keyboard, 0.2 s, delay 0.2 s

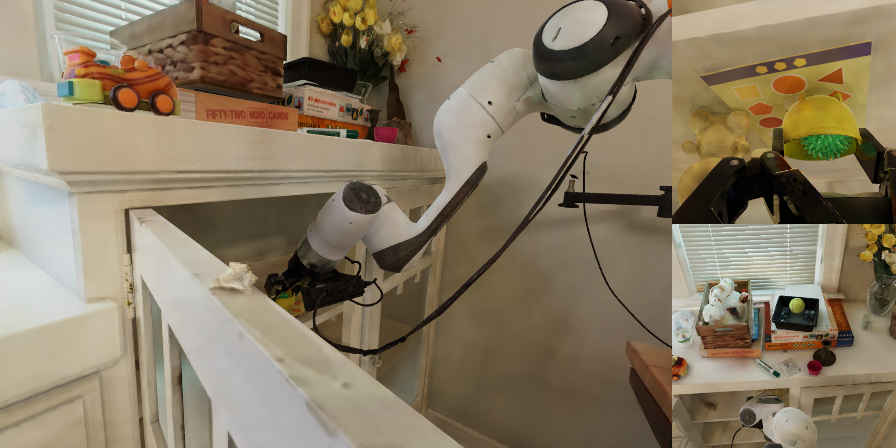R -103 315 753, -44 73 52, -77 0 -64, 56. Camera -33, 1 19 98, 100 -5 0

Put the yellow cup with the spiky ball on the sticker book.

> z19
